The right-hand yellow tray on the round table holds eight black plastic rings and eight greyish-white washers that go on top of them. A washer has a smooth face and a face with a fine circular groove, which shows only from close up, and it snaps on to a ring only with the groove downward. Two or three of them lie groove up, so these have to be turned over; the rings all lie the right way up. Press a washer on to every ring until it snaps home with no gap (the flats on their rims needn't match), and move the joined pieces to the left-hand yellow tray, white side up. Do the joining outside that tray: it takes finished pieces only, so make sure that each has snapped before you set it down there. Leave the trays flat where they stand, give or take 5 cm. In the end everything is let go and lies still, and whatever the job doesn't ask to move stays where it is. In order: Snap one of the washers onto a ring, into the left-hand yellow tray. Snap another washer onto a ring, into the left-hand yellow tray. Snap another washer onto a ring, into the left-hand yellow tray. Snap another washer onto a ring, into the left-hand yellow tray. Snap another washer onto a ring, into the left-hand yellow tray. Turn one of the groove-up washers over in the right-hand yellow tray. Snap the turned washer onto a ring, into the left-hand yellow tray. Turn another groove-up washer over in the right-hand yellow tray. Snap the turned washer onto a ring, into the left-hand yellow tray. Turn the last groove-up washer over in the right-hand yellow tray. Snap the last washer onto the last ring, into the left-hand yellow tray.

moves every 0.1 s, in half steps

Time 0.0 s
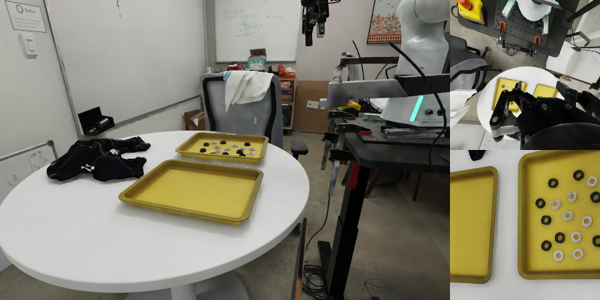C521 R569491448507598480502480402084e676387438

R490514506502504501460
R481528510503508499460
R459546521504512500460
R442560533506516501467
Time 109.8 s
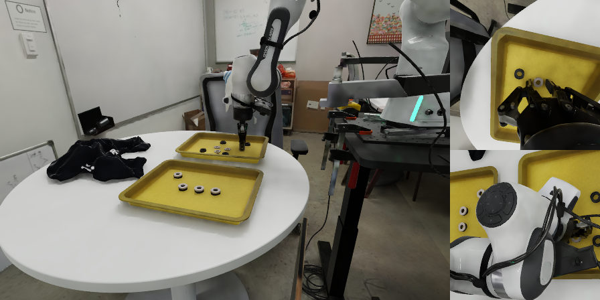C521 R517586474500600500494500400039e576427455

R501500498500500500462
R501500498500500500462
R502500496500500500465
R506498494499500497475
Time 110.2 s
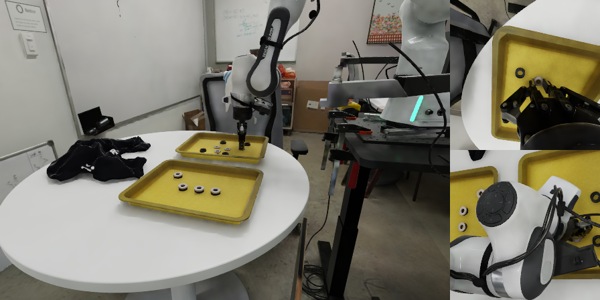C521 R516585474499600500494500400023e576427455

R505482491499500497478
R503468490499500497478
R486444475499500497478
R470420459
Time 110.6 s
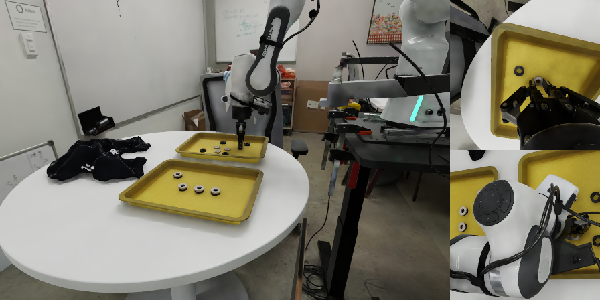C521 R514584473498600500495500400023e576426454

R456420443
R453430439
R459446444
R478464465501502494490
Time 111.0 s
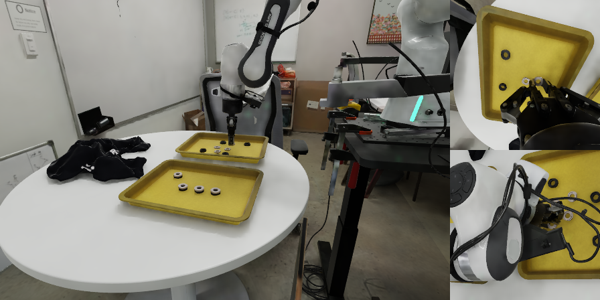C521 R505576463497600499495499400023e577423449

R487480477501504494490
R491490486501504494490
R490496488501504494490
R490500488501502494490
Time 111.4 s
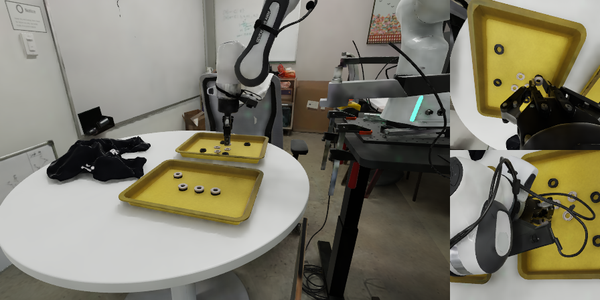C521 R501576460497600499495499400023e576424447

R492502489502502492490
R496500491502502492490
R498502495501502494490
R501504498503502495490
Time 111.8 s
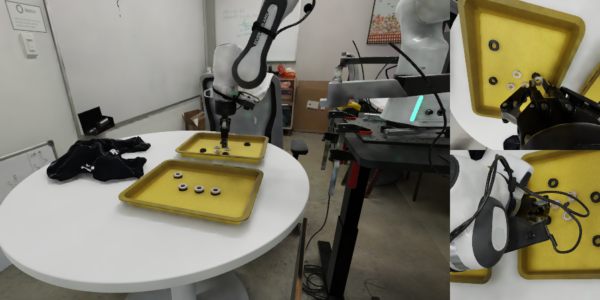C521 R499577457498600499495499400023e575426446

R504506502503502495490
R504506502503502495490
R505500503503502495490
R504496505503502495490
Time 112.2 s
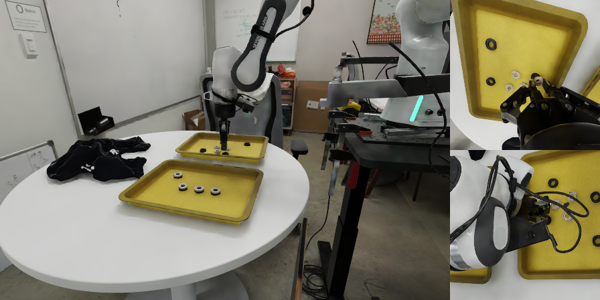C521 R499579457498600499495499400023e574428446

R506492506503502495490
R508490506503502495490
R508490506503502495490
R511490506503502495490
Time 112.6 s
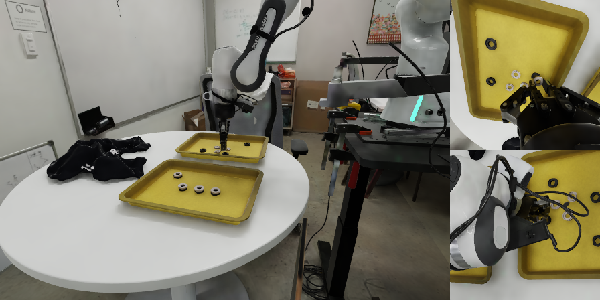C521 R498579457498600499495499400023e574428445

R509490505
R508490502
R506490501
R504490500
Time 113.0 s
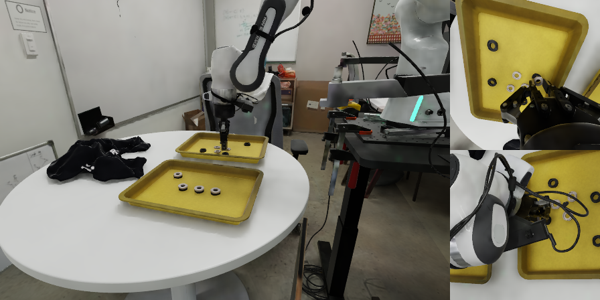C521 R499579458500600500494500400023e574428444

R504492500
R504494500
R504496500
R504498500
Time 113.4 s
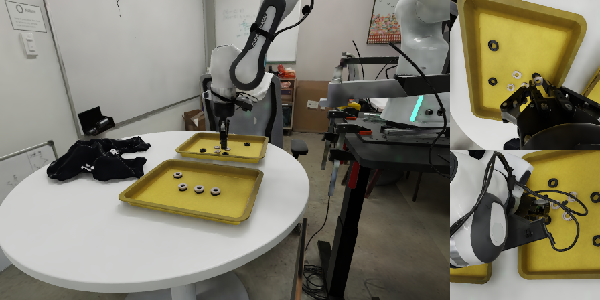C521 R499578458500600500494500400023e574427444

R506500501
R506500501
R504500500
hold
hold
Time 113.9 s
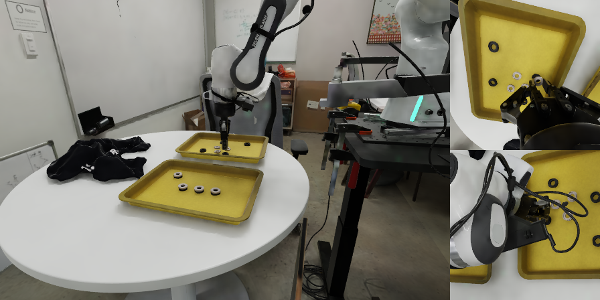C521 R500578458500600500494500400023e574427444

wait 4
R497506501
R496512503
R495516502
R495516502
R495518502
R495518502
R495518502
R495516502
R495516502
R492516502
R490512502
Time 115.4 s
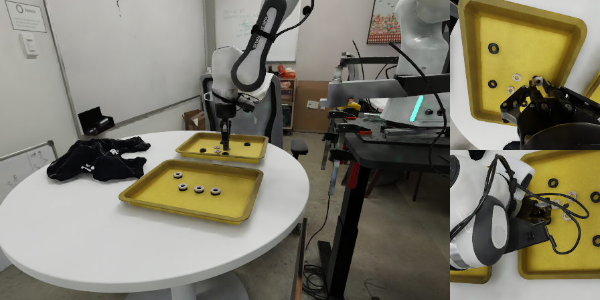C521 R501580458501600500494500400023e574428444

R487508502
R488504501
R491500500
R495500497
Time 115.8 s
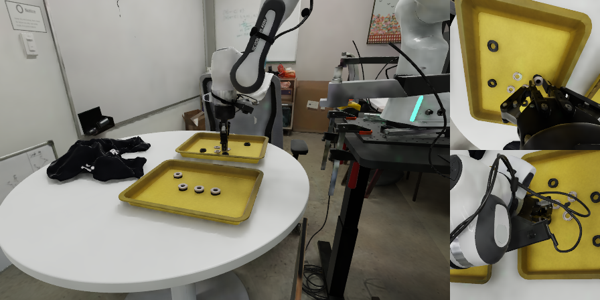C521 R499580458500600501494501400023e573429445

hold
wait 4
R500502500
R499506502
R497512501
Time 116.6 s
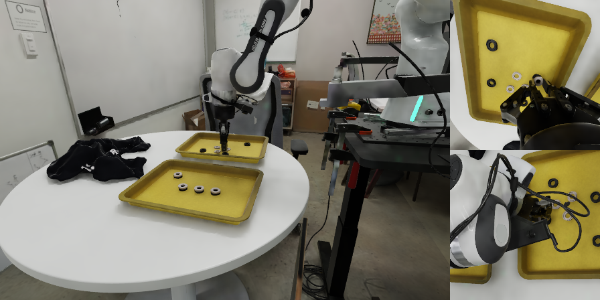C521 R499581458500600500494500400023e573429445

R495516502
R495518502
R495520502
R496520500
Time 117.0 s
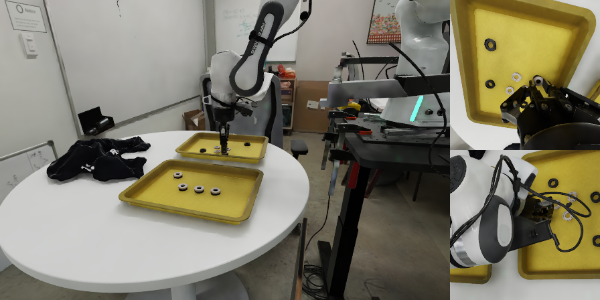C521 R499583458500600500494500400023e572431445

R496520500
R496522500
R496522500
R496526500
R496532500
R500500500
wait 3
R501486498
R501472498
R498450487
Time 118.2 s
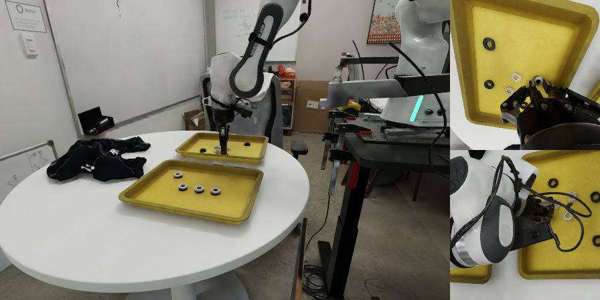C521 R498583458500600500494500400023e572431445

R496430478
R496426464
R507430454
R518448462499500493490
